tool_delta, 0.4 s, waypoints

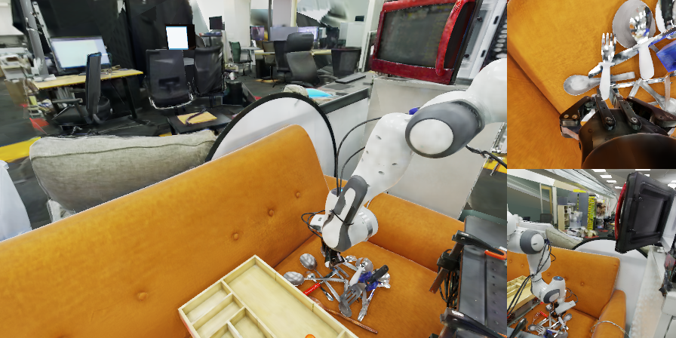R 273 827 684, 0 100 0, 24 0 -97, 24. Camera 848, -2 49 87, 100 3 0

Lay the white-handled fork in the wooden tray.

R501500440500500500476
